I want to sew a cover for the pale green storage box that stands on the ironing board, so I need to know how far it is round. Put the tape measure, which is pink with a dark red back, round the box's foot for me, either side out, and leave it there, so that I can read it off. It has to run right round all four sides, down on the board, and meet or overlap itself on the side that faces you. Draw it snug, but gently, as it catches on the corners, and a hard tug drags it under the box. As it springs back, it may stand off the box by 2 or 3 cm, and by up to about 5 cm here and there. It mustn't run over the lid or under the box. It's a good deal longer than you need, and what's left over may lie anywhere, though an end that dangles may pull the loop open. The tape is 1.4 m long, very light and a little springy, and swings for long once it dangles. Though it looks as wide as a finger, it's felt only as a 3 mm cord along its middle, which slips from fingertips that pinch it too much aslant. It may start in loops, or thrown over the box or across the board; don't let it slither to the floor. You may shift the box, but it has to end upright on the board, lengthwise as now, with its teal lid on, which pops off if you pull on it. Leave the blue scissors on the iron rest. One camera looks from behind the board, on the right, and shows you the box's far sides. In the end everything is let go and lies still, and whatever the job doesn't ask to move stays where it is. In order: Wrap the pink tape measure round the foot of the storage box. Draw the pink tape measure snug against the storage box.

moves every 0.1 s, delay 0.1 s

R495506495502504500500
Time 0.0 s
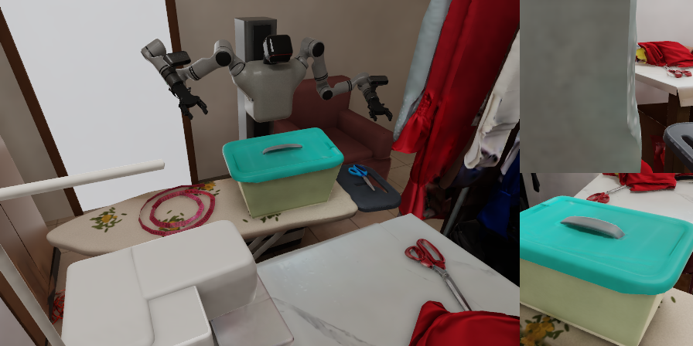C532 R445604519560558445431502427062e408596596 L645630576504524403400500496062e590621652

R490512490503507501500
R479525480507514502492
R471535471510521502492
R466539466511524503489
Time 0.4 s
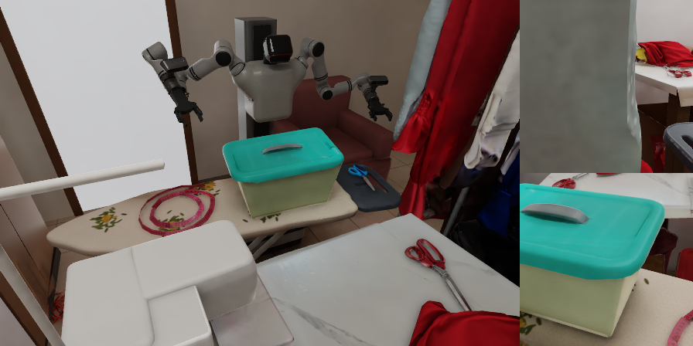C532 R437614511547565440418507443056e408597595 L645630576504524403400500496062e590621652

R465540465511524503493
R465541464511525504490
R465541464511525504493
R465539464511524504489
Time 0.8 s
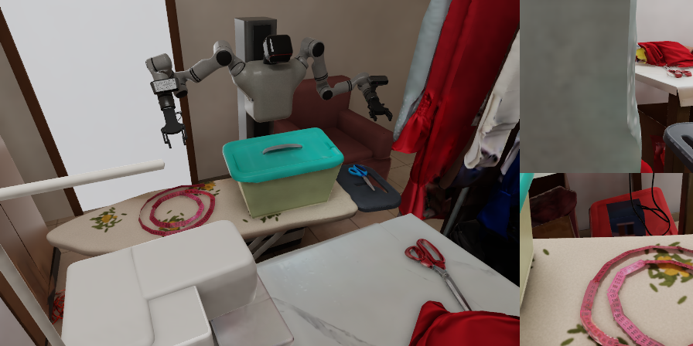C532 R422632497521578440403510479044e410598588 L645630576504524403400500496062e590621652

R464539463511524504492
R467537464510523504490
R469535465510522504493
R478524473507515503494
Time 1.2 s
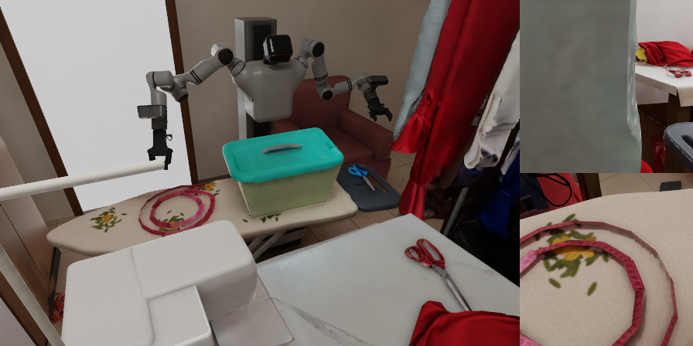C532 R407649484497588452402506516032e413598574 L645630576504524403400500496062e590621652

R487512480504509502500
R494505490502504500500
R499500496
R501498499
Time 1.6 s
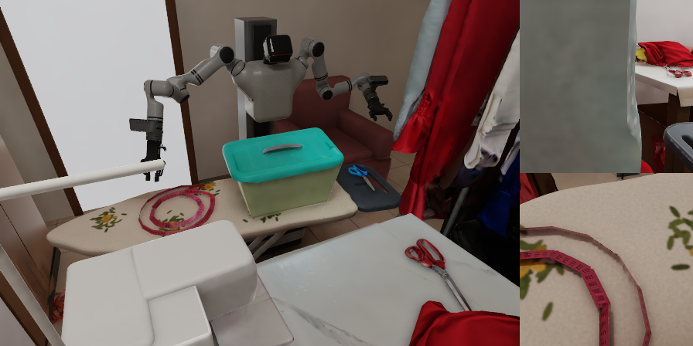C532 R403653480493589456403504524029e415596565 L645630576504524403400500496062e590621652

R501498499
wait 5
R504500501501504499500
R508500503503508498500
R517500506507515496500
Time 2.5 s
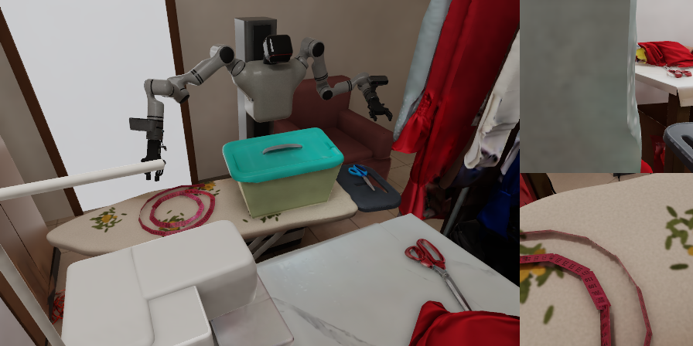C532 R405652480492590458405506530029e417596563 L645630576504524403400500496062e590621652

R523500509510522493500
R527499508510523492500
R526498509510524493500
R527498509511524493500
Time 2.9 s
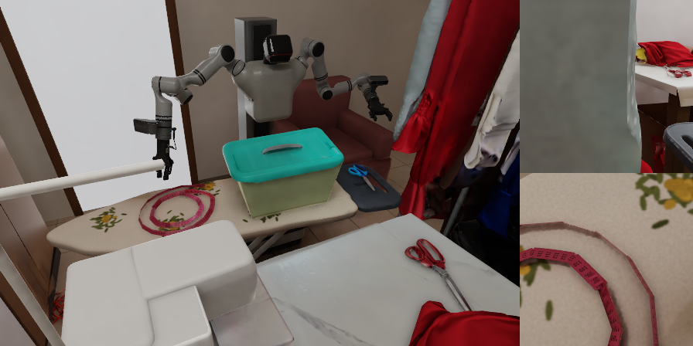C532 R415652484491596474423509563029e423593553 L645630576504524403400500496062e590621652

R528498509511523492500
R527498508510523492500
R526498508510523492500
R520497505508517495500
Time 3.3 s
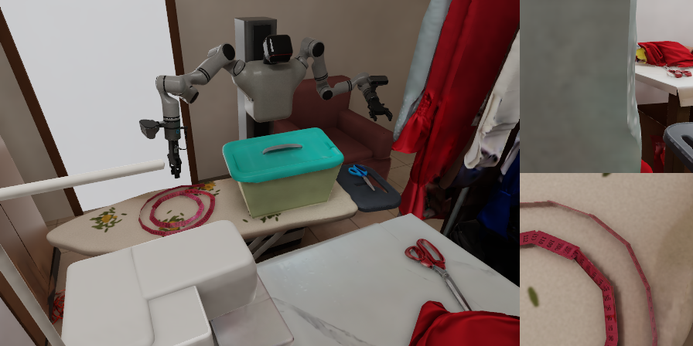C532 R426652489497600493451505587029e430588544 L645630576504524403400500496062e590621652

R513497503505511497500
R505499501502505499500
hold
hold
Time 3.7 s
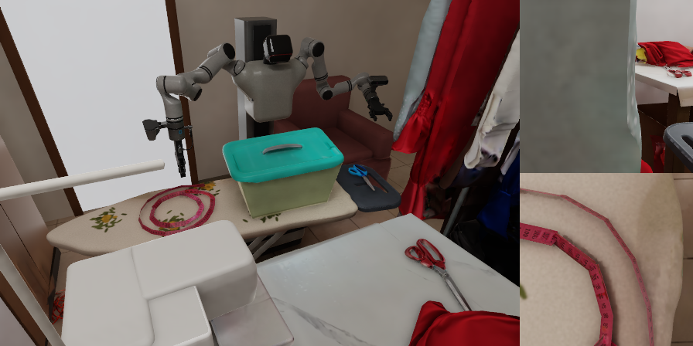C532 R429651489499600497459502591029e434585541 L645630576504524403400500496062e590621652

hold
R498502500
R497503499
R497504498
R497504498
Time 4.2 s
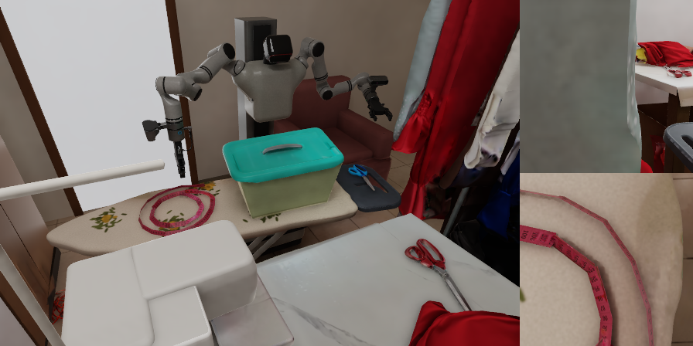C532 R429652489499600497460502591029e434585540 L645630576504524403400500496062e590621652

R497504498
R496504499
R496504498
R496504498
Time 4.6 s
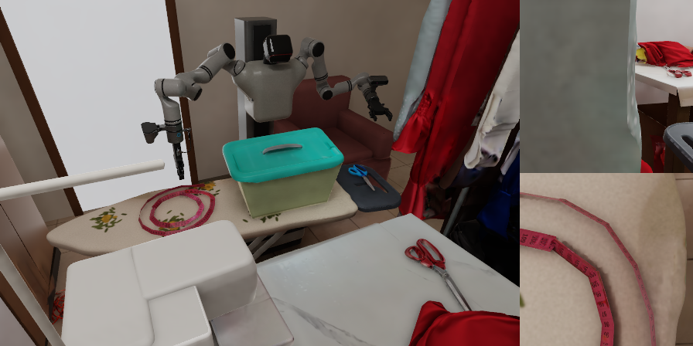C532 R428654488499600497460502591029e434585540 L645630576504524403400500496062e590621652

R496504498
R496504498
R496504498
R497503498
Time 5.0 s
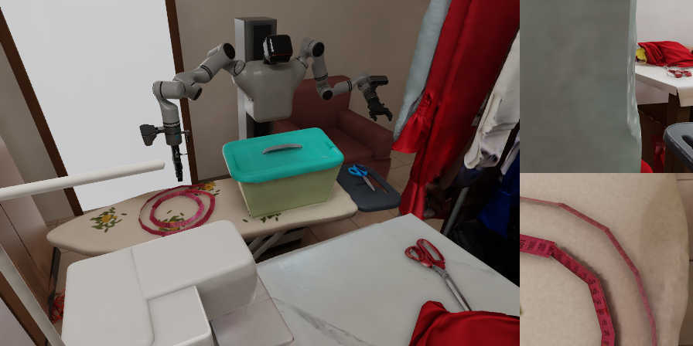C532 R426656488499600497460502591029e434585540 L645630576504524403400500496062e590621652

R497503498
R496504498
R496504498
R497503499
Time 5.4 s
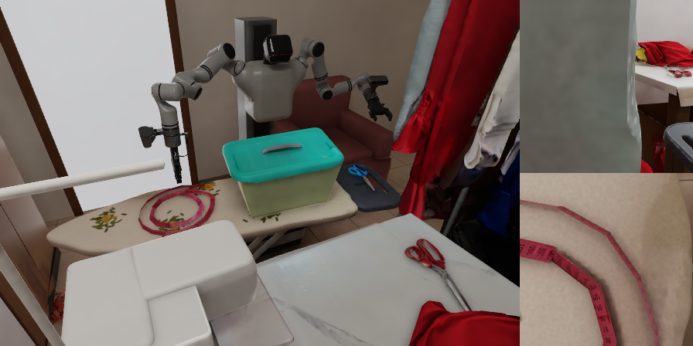C532 R425657487499600497460502591029e434584540 L645630576504524403400500496062e590621652

R497503498
R496504498
R496504498
R496503498
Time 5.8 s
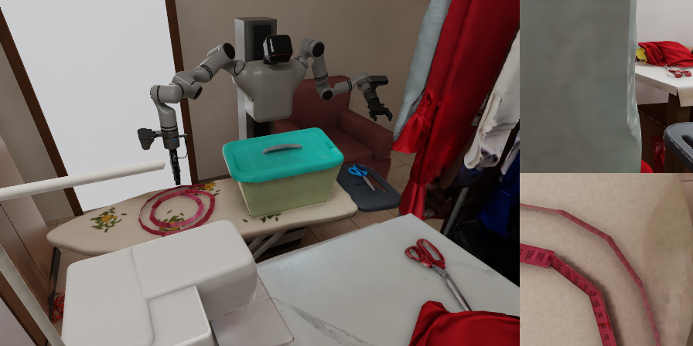C532 R424659486499600497460502591029e434583539 L645630576504524403400500496062e590621652

R497504499
R497504498
R497505499
R497504499
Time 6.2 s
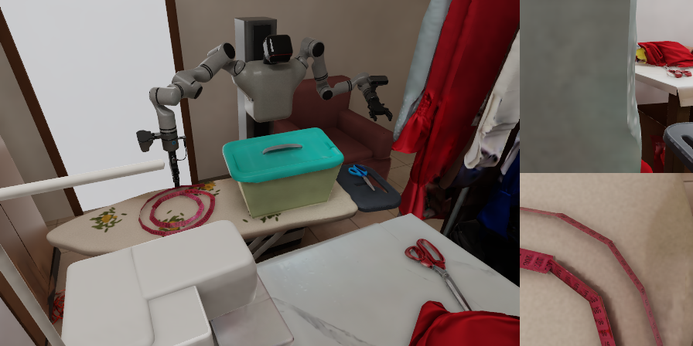C532 R423660486499600497460502591029e435583539 L645630576504524403400500496062e590621652

R498504499
R498505499
R498505499
R499504500
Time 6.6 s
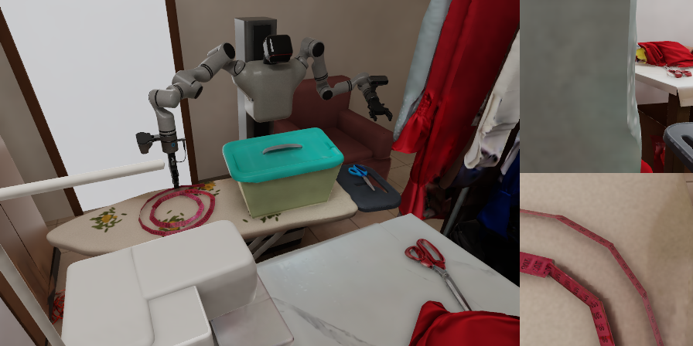C532 R423662485499600497460502592029e435583539 L645630576504524403400500496062e590621652

R499504500
R499506500
R499507501
R500506501
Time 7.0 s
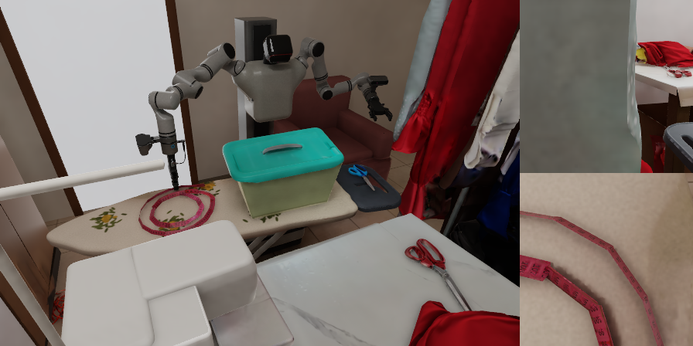C532 R422664485499600497460502592029e435583539 L645630576504524403400500496062e590621652

R501506500
R500507501
R500507501
R500500500
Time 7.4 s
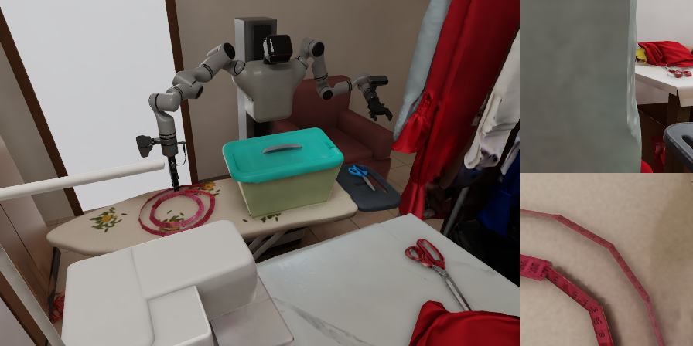C532 R422665485499600497460502591029e436583538 L645630576504524403400500496062e590621652

hold
hold
hold
R500502500500500500490
R500503500500500500490
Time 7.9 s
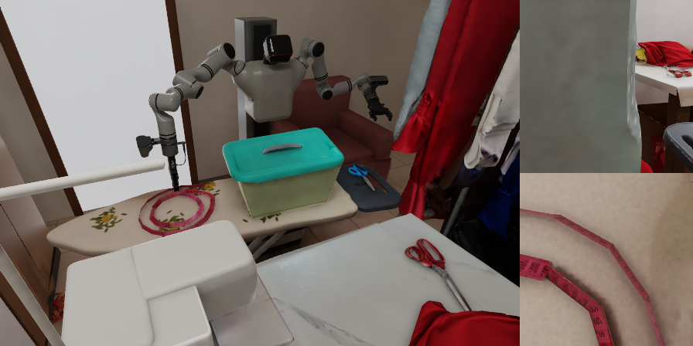C532 R422665485498600497460502591026e436582538 L645630576504524403400500496062e590621652

R500504499500500500485
R501505500500500500490
R502504498499500500492
R502505500
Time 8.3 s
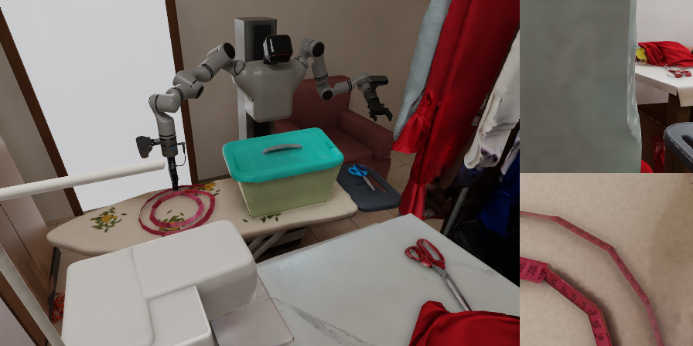C532 R422665485498600497460502591009e436582538 L645630576504524403400500496062e590621652

R501505502500500499492
R501504502500500499494
R502503501
R502503501
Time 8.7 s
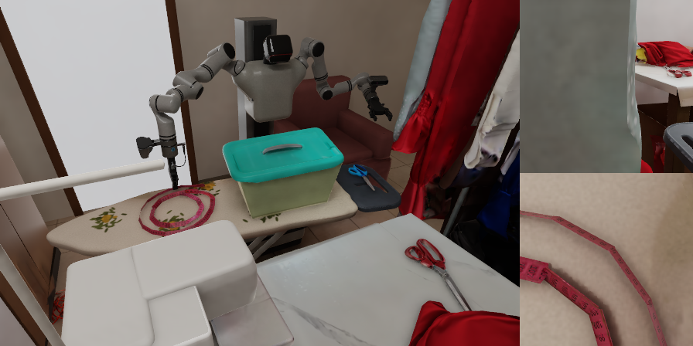C532 R422666485498600496460503591001e436583539 L645630576504524403400500496062e590621652

R502503501
R502503501
R501503501
R501503501
R502503501
R502503501
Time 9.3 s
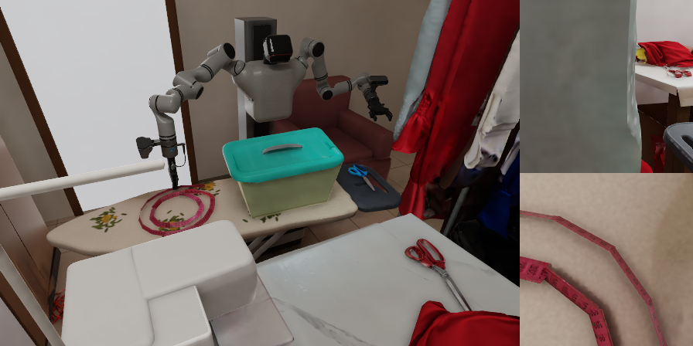C532 R422666485498600496460503591001e436583538 L645630576504524403400500496062e590621652

R502498501 L491497497500502500500
R502494500 L482494494501503500500
R502483499 L461489487501508500500
R503473496500499501500 L445484483501511500500
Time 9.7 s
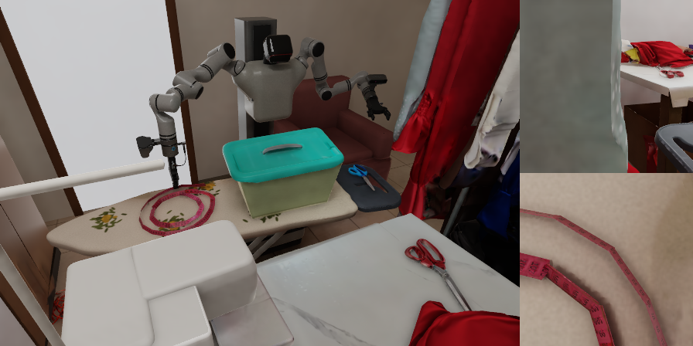C532 R422663485499600497460502591001e436582538 L637627574499525403400501501062e588622651

R506466493499498502500 L436481480502512500500
R508464494499497503500 L435481479502513500500
R510461495498495504500 L434480479501513500500
R513458495498493505500 L434479479501513500500e491503497
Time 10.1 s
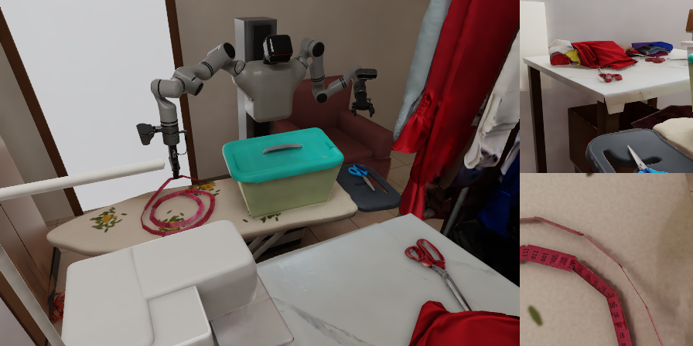C532 R426649482495600495455502589001e437578536 L611619565482527406402500519062e583624648

R515457495498492506500 L434480479501513499500e494502498
R516456493497492506500 L437480480501512499500
R516457494497492506500 L436480478500514501500
R516457495497493506500 L435481477499517502500
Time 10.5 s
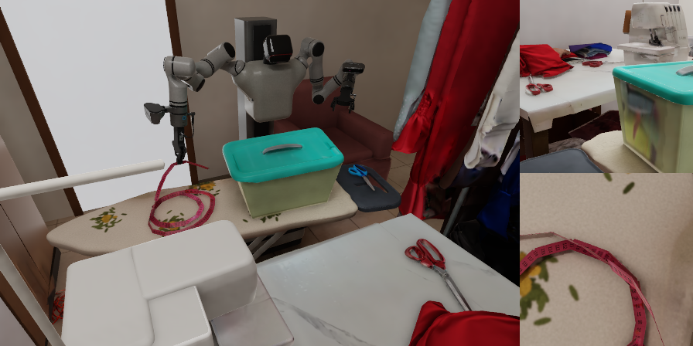C532 R432631480488599491445501583001e440573534 L584611556464529411407499537062e581625644

R517457497497493506500 L435484476498517503500e504500483
R517458498496493506500 L435486475497517504500e500500484
R517461500496494505500 L438488474497514504500
R517462503496494505500 L436489472497512504500
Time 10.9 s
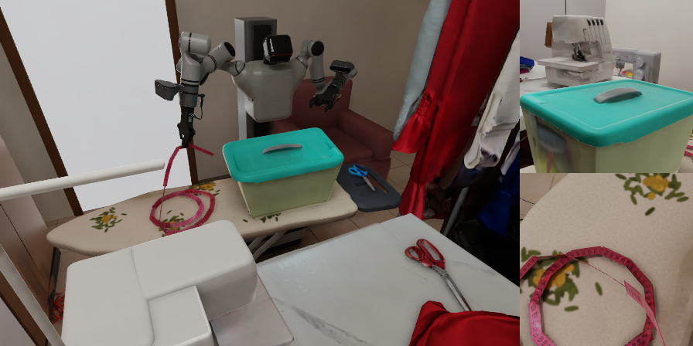C532 R440615480481597485437500577001e444565532 L557606546442525422419496558062e581626635

R517462504496494505500e504480499 L434489472498510503500e486500474
R517463504496494505500e496471502 L435488472499508502500e499498480
R516464504495494504500 L439489472499504499500
R515464503495494504500 L439490471500502497500
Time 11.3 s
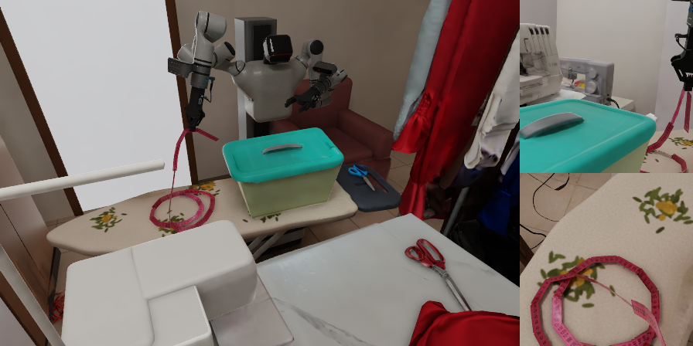C532 R447600481476594477430500572001e445556532 L529603535433523429427494568062e578625624

R511473503497495503500 L438489471499496496500e507488463
R508482502498497502500 L438489471498491494500e506481453
R503492501 L440486470495495494500
R501497500 L438485470494500496500
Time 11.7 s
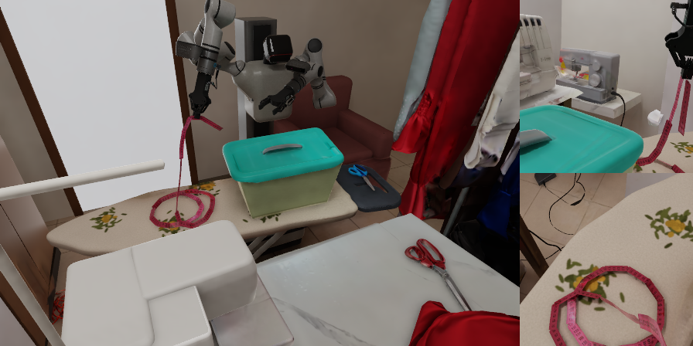C532 R450593482474593473427499568001e444549533 L504599523440527425422498562062e578618608

Re493491504 L435488475497504499500e488468452
Re491489506 L436488477496506499500e486465456
R500498500 L455491482497504499500
L470493490498503500500
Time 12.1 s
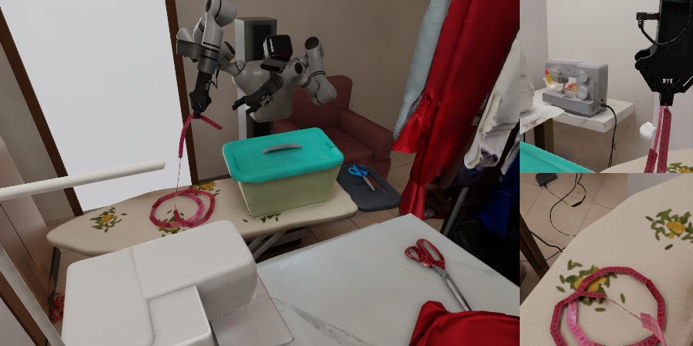C532 R450592482474593473427500568001e443546534 L481596513436525427425500566062e573608592

L485495496
Re495493504 L494498500e502494495
Re495494503 Le504496497
hold
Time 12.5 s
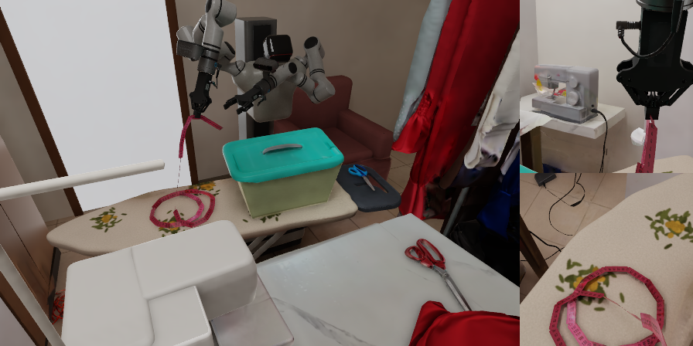C532 R450592482474593473427499568001e443545535 L477595512435524428426499567062e571605589

hold
hold
hold
hold
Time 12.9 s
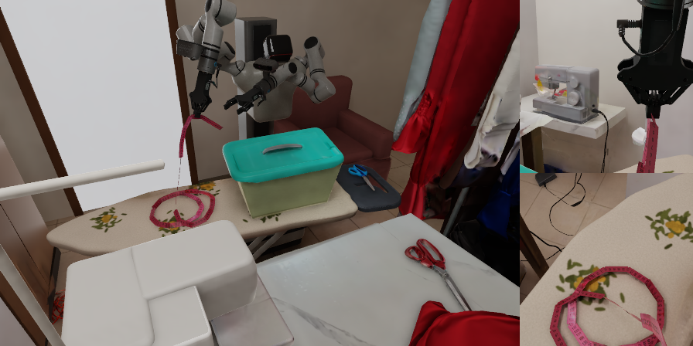C532 R450592482474593473427499568001e442545535 L477595512435524428425499567062e572604588

hold
hold
L492500489499502496494
L484501478499503493494
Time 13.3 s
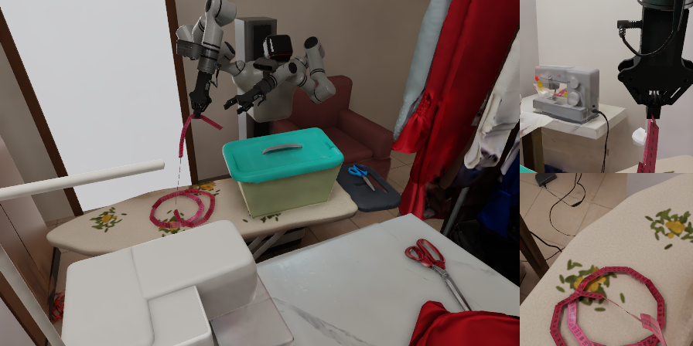C532 R450592482474593473427499568001e442545535 L476596510435526428426501567061e570600586

L473501467499505491486
L464503460499506489489e478442470
L464503463499504492484e473446478
L468501468498503496490
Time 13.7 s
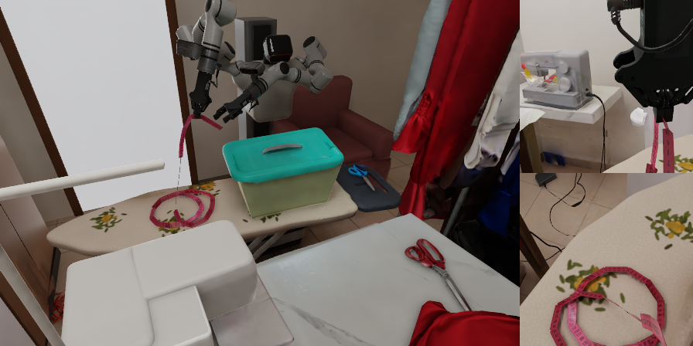C532 R450592482474593473427499568001e442545535 L464598494435534431430511571044e563586578

L475505480499502499490
L480505490500501500494
L487503497500501500478e488489500
L494501501501501501480e497493499
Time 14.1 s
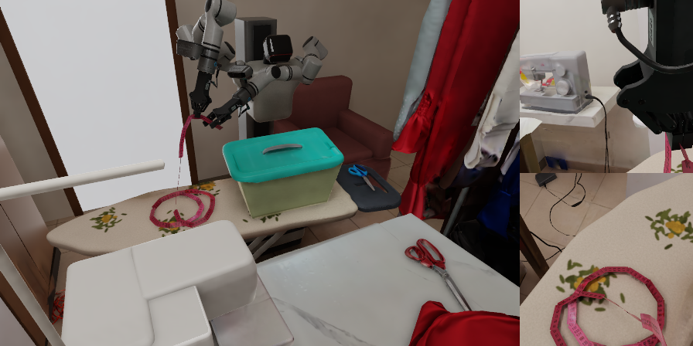C532 R450592482474593473427499568001e442545535 L457601488435534432432513572028e554577576

L500498500500500500487
L501500500
hold
hold
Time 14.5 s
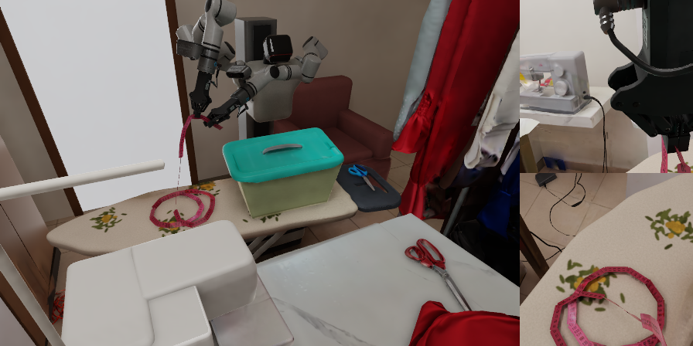C532 R450592482474593473427499568001e442545535 L457600488435534432432513572016e554576576

hold
L500501501501500500484
L500501500500500500484
L500500500500500500493
